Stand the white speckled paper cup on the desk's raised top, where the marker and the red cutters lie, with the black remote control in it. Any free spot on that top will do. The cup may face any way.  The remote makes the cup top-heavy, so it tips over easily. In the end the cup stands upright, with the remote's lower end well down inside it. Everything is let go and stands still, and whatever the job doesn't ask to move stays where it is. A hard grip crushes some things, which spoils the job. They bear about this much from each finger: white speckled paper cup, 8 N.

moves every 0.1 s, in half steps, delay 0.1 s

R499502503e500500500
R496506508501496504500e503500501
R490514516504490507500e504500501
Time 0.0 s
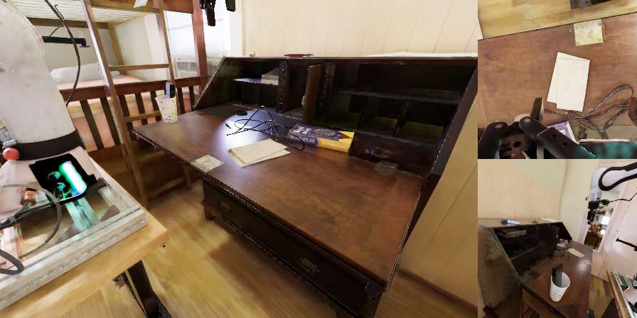C529 R490487394507597477441522578083e381412352

R484524528508482512500e507500502
R477532539511474515500e511498503
R472540549514468518500e514498504
R469548559518462522500e518498505
R465554566521458525500e523498505
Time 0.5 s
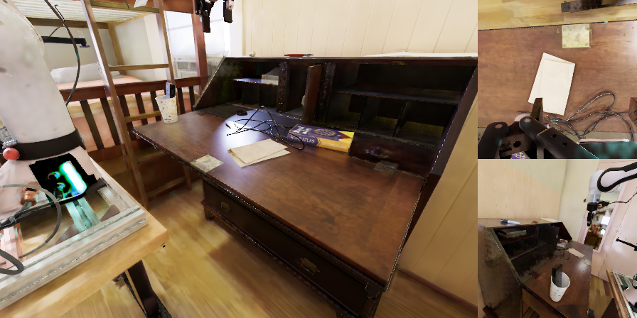C529 R486492399501598481431514571083e383412353

R460558572524454528500e525498506
R455560576528450529500e528498508
R450560579530446528500e528498510
R447562583534444527500e527500510
R441560584538444527500e527500510
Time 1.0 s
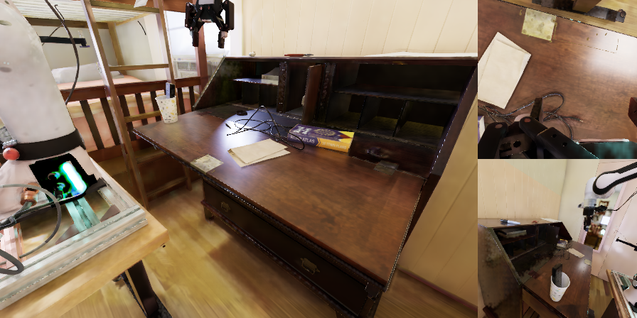C529 R476504414485599495411489544083e387412355

R440560585540442527500e529500512
R438558586544442524500e530500513
R437556584545444523500e528500516
R435554584549446520500e528500516
R436550582550448517500e527502518
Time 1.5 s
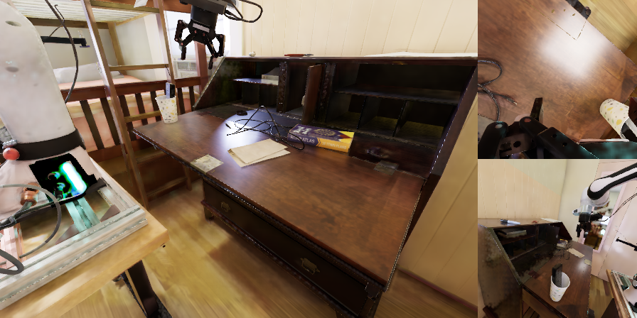C529 R464514428468594509406468509083e392412357

R438548579551450515500e527502518
R438546575552452512500e526502521
R442544572552454510500e526502521
R445542569552458506500e524504522
R449542563552462504500e522504522
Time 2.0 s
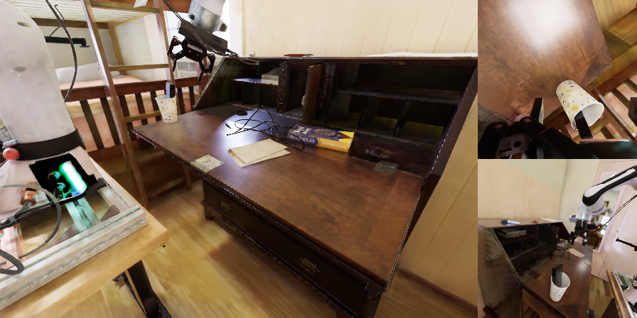C529 R451523442453585525413461469083e396412362

R452540560551466500500e520504523
R457538554550470498500e518504522
R461536549547474495500e518504522
R466534545544476494500e515504520
R471532539542478493500e515504520
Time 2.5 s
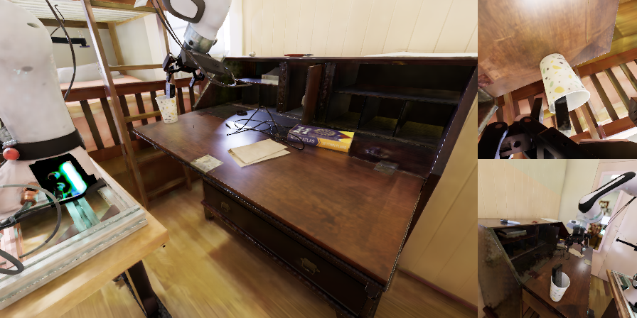C529 R441530453445574538423472442083e400413366

R474530536539482491500e513504519
R478528530535484491500e511504520
R483526526532488489500e509504516
R486524521529490491500e507504515
R489520518524492490500e506502513
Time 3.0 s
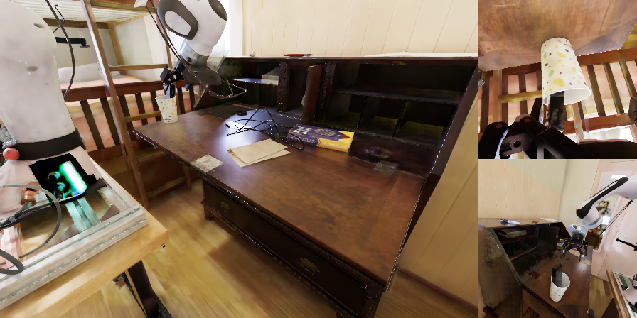C529 R435535458442567546430488430083e402414370

R492518515520494491500e506502511
R496514514516494492500e504502507
R497508511513496494500e502502506
R501504508509498495500e501500502
R504502507507500496500
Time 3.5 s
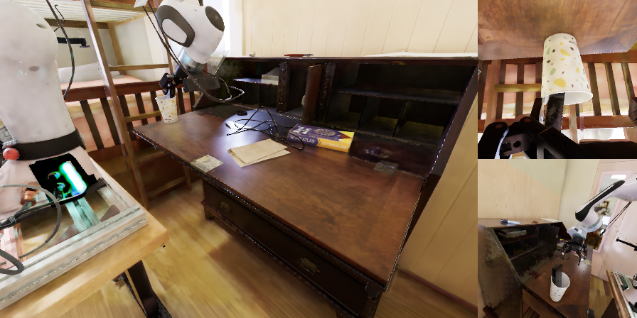C529 R433538460442564550433496426083e403414372

R506500504507502496500
R506500504505502496500
R506500504505502496500
R503500503
hold
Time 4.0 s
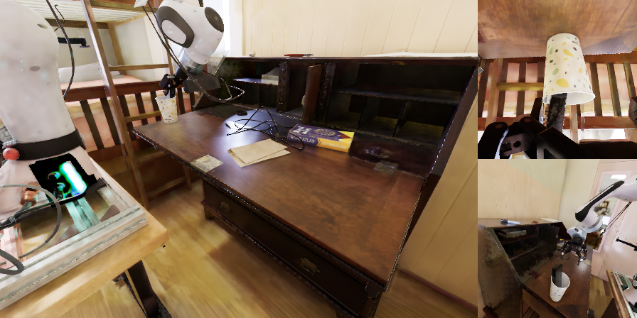C529 R434539461443564551432499426083e403414372

hold
hold
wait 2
R494506513500498500500
R486514528500496500500
R476530542499492498500
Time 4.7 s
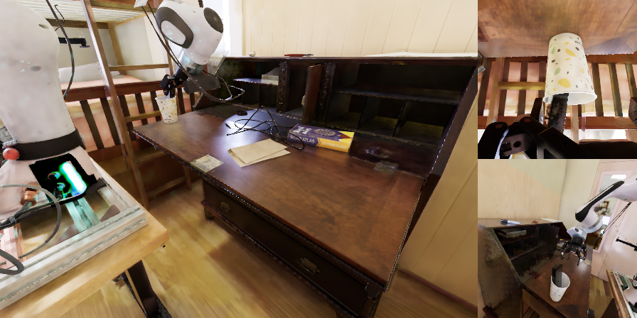C529 R433539462443564552432500426083e403414374

R467546553499490498500
R464558556497490499500
R462562559497490499500
R469560552497494499500
R473554547
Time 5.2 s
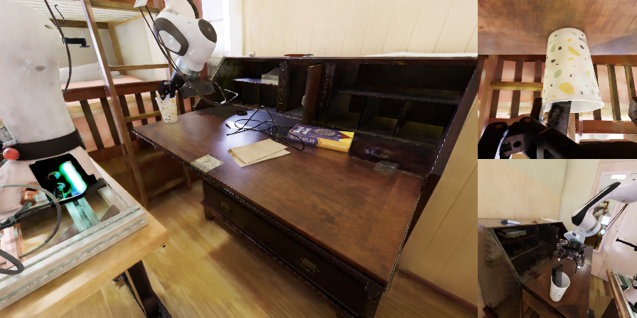C529 R426545469442564550435501424083e404416379

R478546541
R479540538
R482534535
R483532533
R485530530
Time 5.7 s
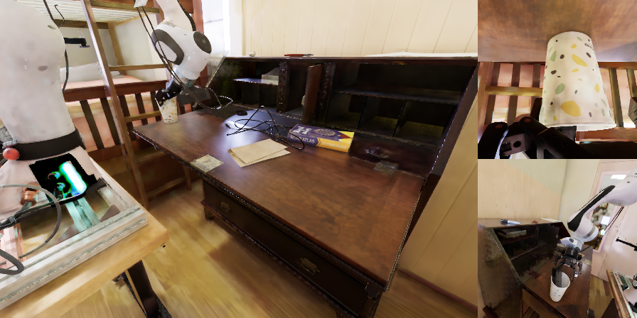C529 R420552473442564550436501423083e405418387

R488526529
R492522526
R491520524
R491520524
R492516521
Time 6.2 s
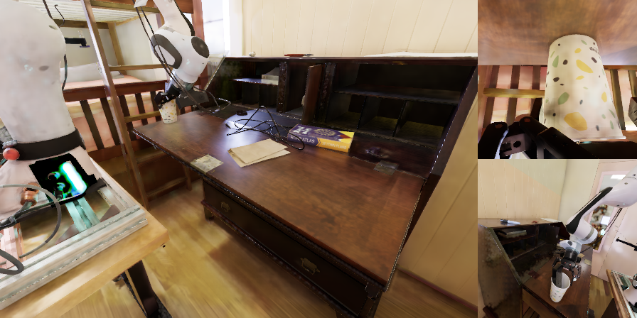C529 R418555476442565550436501424083e405419390

R492516521
R494516521
R494514521
R494514519
R495512518
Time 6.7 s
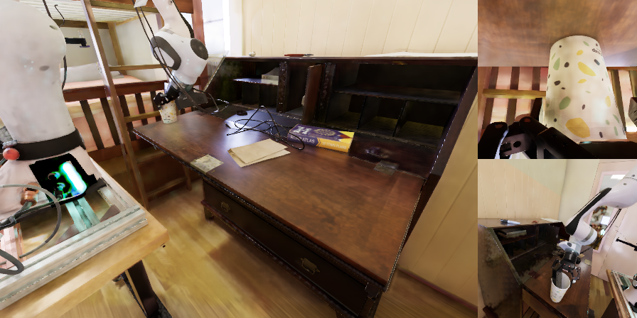C529 R417556477442565550436501424083e405420391

R497512516
R499510515
R499510515
R499508515
R499508515
R501508515
R501506510
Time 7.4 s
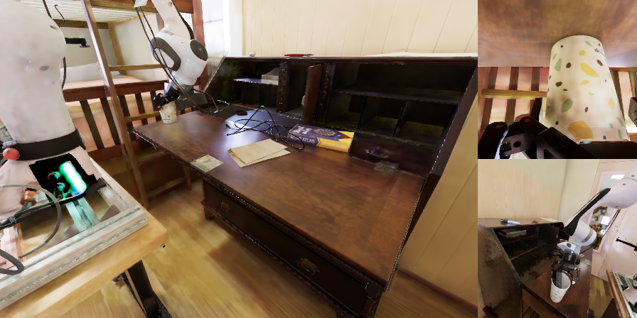C529 R416557478442565549436501423083e405421392

R504504505
R504500501
R504496499
R503496497
R499494498
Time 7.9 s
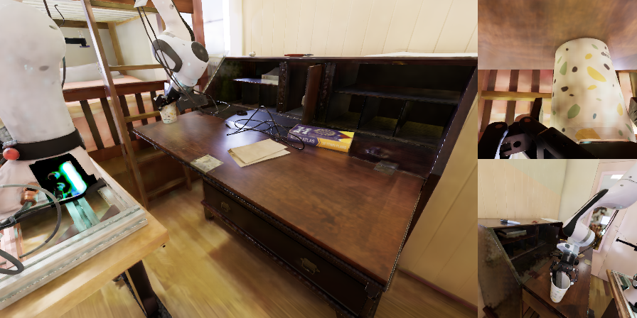C529 R417558479442565549436501423083e406421394

R497494499
R496494499
R497496499
R497496499
R497496499
R497496499
R497496499
R497496499
R497496499
R497496497
R497496497
R497498497
R497498497
R499500496
R499500496
R499500496
hold
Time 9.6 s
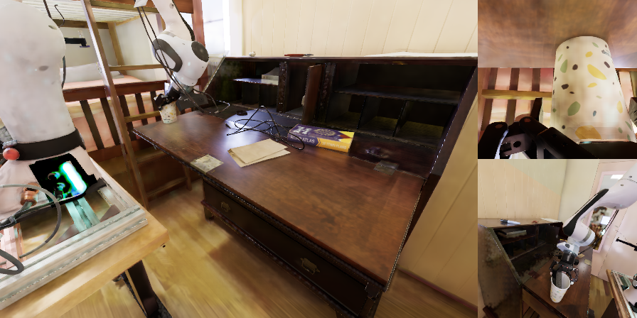C529 R417558479441564549436501423083e406421394

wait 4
R499502498
R499502496
R497502497
R496502499
R496500501
hold
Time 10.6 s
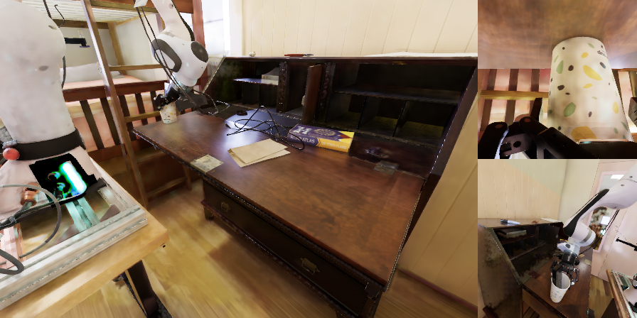C529 R416558479441564549436500423083e406421393

R497500503500498500495
R497500503500498500494
hold
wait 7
R499498503
R499492504
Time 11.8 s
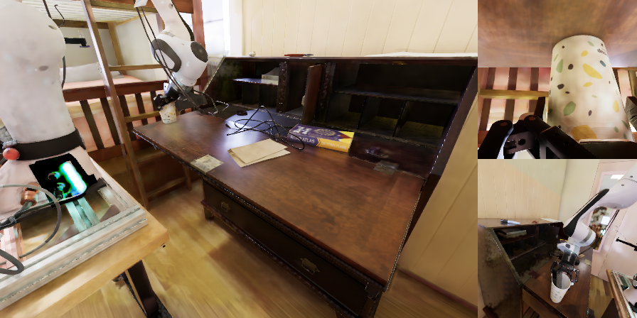C529 R416558479441564549437500423077e406421393

R499484503
R501478502
R501462502
R500448500
R500428500
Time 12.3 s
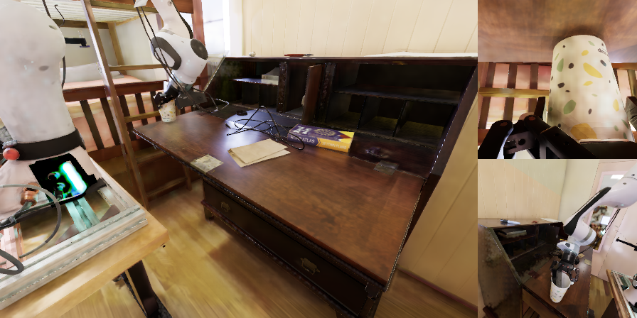C529 R415555480441564548437501422077e405420392

R499414496
R498432492
R496454489
R495480485
R497496484
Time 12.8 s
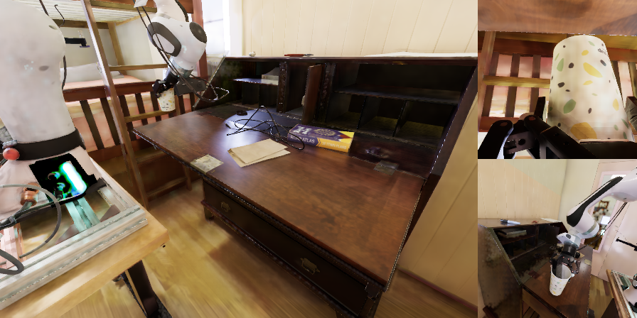C529 R416544481441564549437501422077e402417384

R498502486
R498502488
R501498489
R502496493
R501494496
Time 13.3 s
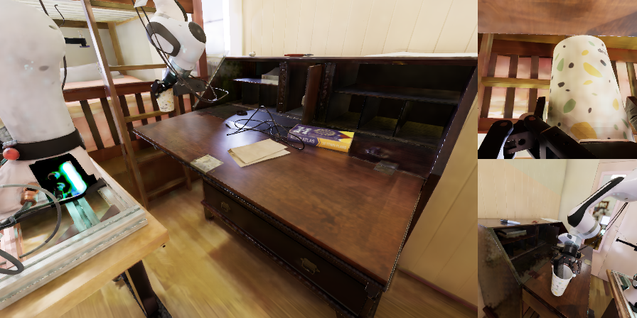C529 R415544480441565548437500422077e402417383

R499496498
hold
hold
hold
hold
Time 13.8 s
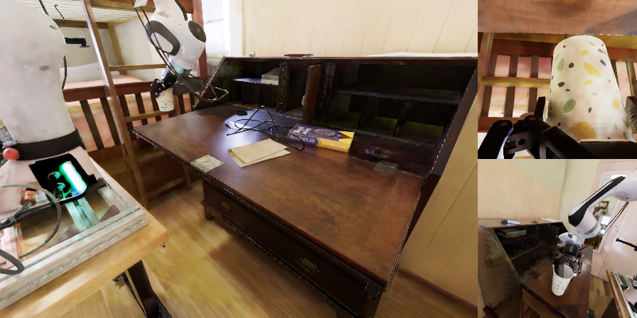C529 R415544479441564548437500422077e402416382

hold
R510472505
R518444509
R535402518500506500500
R551370527502512499500
R568354534503524501500
R579352535503532501500
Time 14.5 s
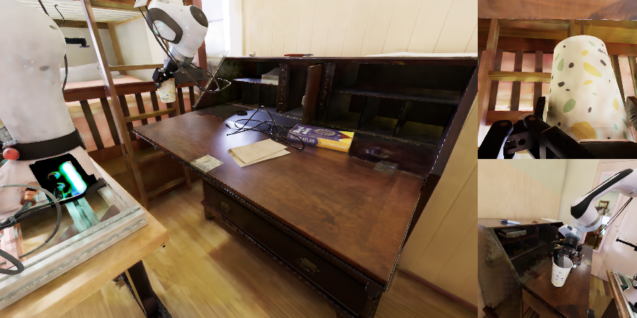C529 R420532481443565550434500425077e400414376

R590360538503540501500
R601372538500544500500
R611384543499546498500
R619394549499548498500
R627402553499548498500
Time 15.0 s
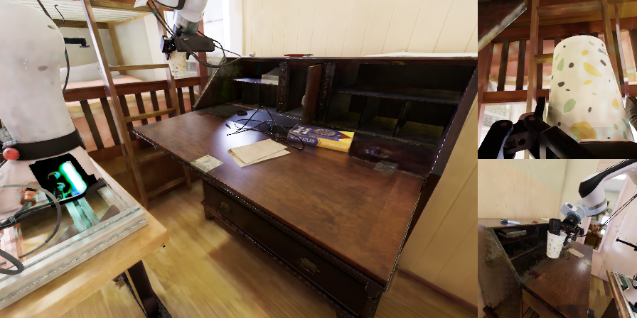C529 R435506487456564563418499443077e396412364

R633410557497548499500
R624428556497542499500
R612442554497536499500
R606456554497532499500
R585478546497524499500
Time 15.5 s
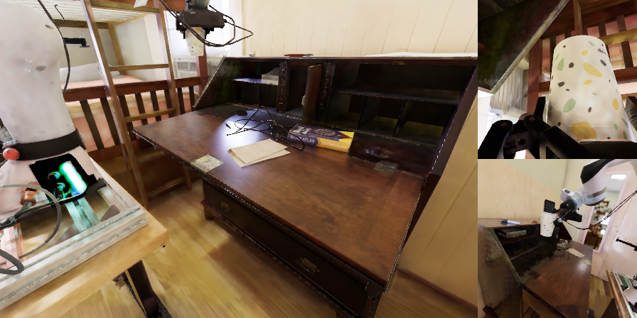C529 R455488494474563573405499468077e396412362

R587482547497524497500
R592484550497526497500
R602478555497530497500
R586484550497524497500
R588484551497524497500
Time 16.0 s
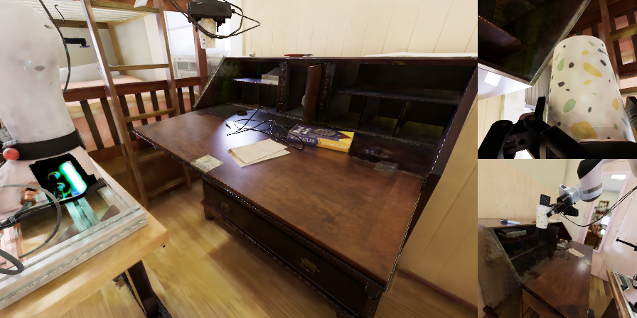C529 R468482499486563576401498483077e398413367

R595486553497524499500
R607484555497528499500
R590490550497522497500
R593494552497524497500
R598496554497526497500
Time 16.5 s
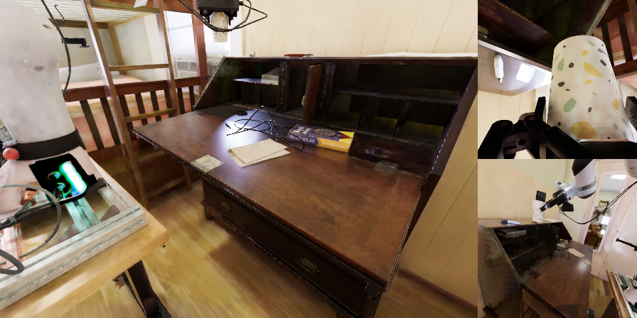C529 R481477504496563577400497497077e401414373

R609494557497528499500
R593498552497524499500
R597502552497524497500
R602504555497526497500
R612504558499528496500
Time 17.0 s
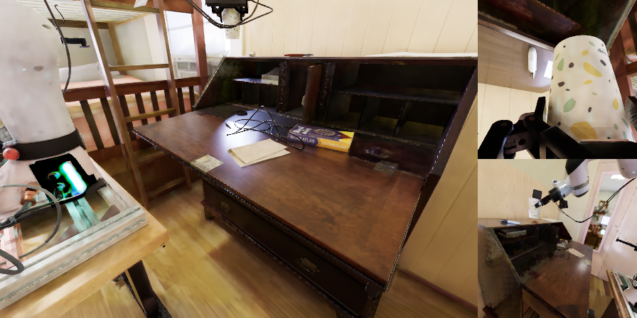C529 R494474509508564577401497513077e404416380

R595506553499522498500
R598512554499522498500
R605514556499524498500
R614516559499526496500
R597518552499520496500
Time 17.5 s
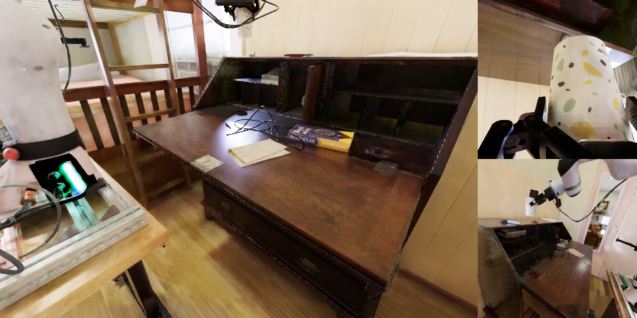C529 R508473515518564575404496527077e409420389

R598526556499516496500
R603530557499512496500
R612532560499512496500
R595532553499508496500
R593544552
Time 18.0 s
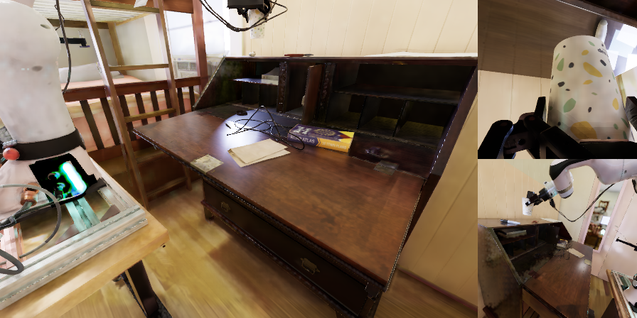C529 R522474520526564572407497536077e416428399

R589552553
R588556551
R581554547
R565556544
R549554541
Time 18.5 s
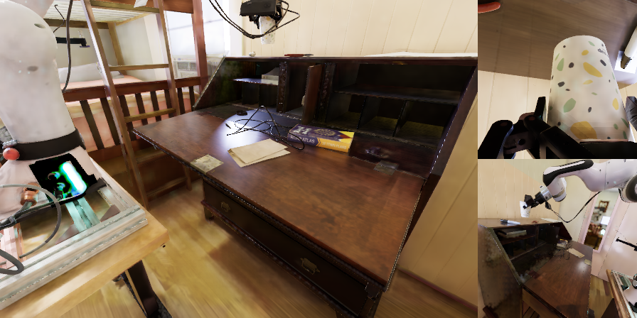C529 R535480525528565570407499538077e423437407

R537550536
R530544532506498504500
R526538527506498504500
R521536525506498504500
R518536522508498504500
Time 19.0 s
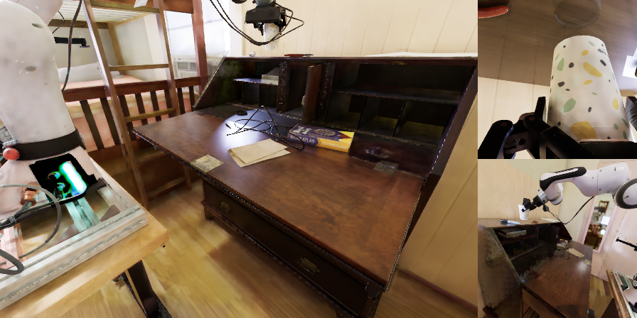C529 R539486527529566569407500538077e427443411

R513532521508498504500
R513532519507498502500
R514530518507498502500
R514530517507498502500
R514530517506498500500
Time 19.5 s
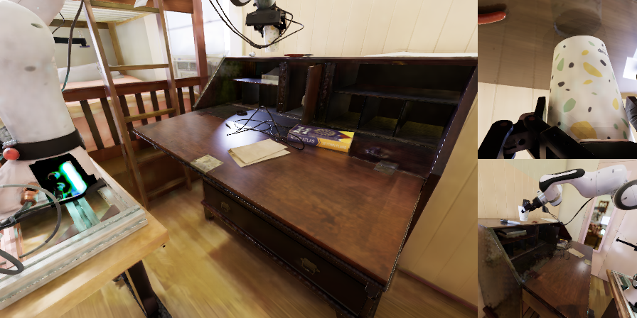C529 R539488528528566570408499538077e428444411

R516526516506498500500
R516524516506498500500
R516522516506498500500
R514522517506498500500
R514522517506498500500
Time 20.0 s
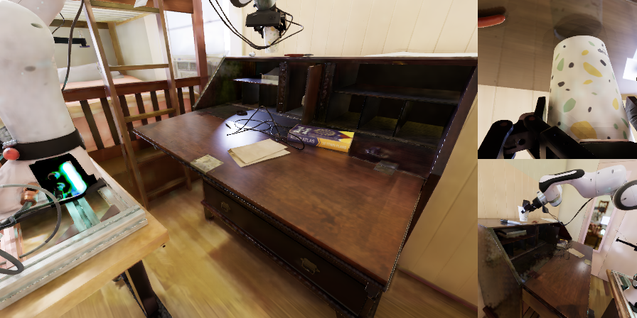C529 R539489528528566570408498538077e428445411

R515520514506496498500
R514514510
R509504508
R504498505
R497494503
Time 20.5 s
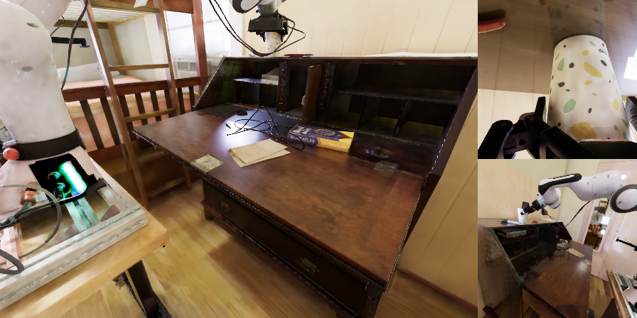C529 R541492530527564572407497537077e431448412

R496496501
R496498499
R497500497
R497502497
R497502497
R497502497
R497502497
R497502497
R497502497
R497502497
R497502497
R497502497
R497502497
R497500497
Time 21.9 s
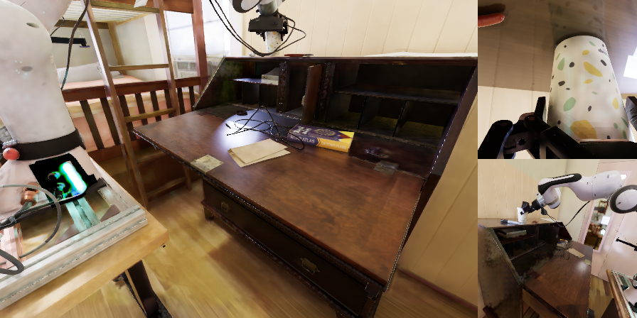C529 R541491530527564572407498537077e431448412

R497498497
R497498497
R497498497
R497500497
R497502499
R497506499
R498508501
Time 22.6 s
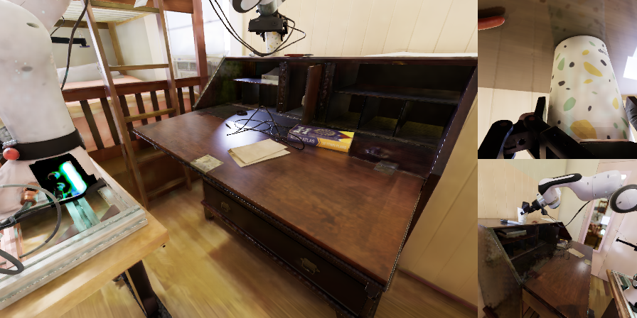C529 R541492530527564572407498537077e431448412

R498508501500502500506
R498508501500502500506
R498508501
R500506500
R501504497
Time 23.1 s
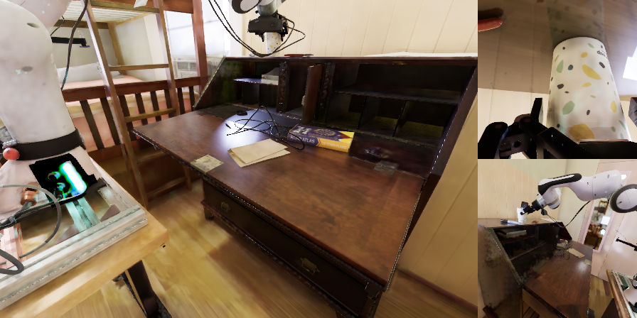C529 R541492530527564572407498537083e431448412

hold
hold
hold
hold
hold
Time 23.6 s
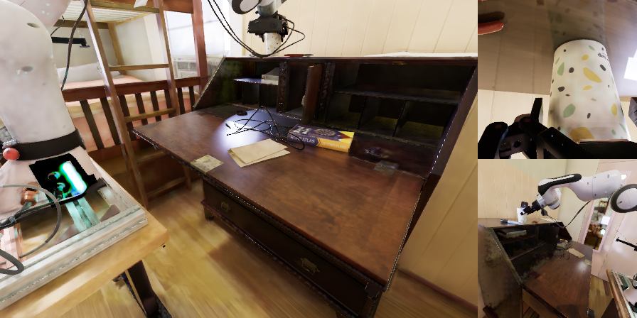C529 R541493530527564572407498537083e430448412

R497500499
R497500497
R495502491
R494502487
R490502482
R489500480
R486498477
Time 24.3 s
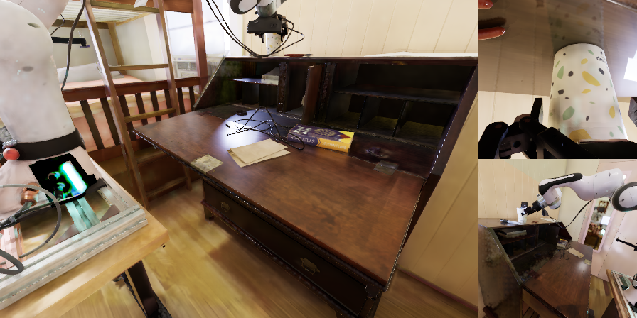C529 R540493528528564572407498538083e429446411

R483496474
R481496468
R477494463
R474488452
R469482443
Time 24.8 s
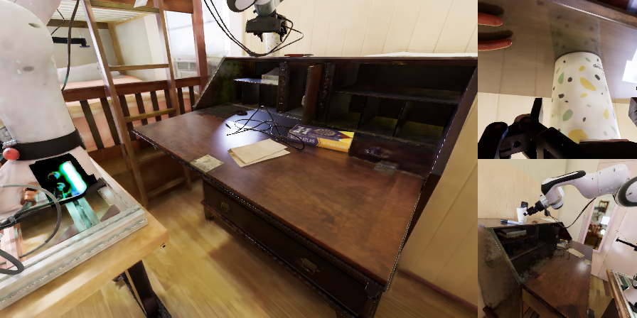C529 R538493523528564572407498538083e427440408

R463472432
R460466431
R462466435
R459456427
R456446418
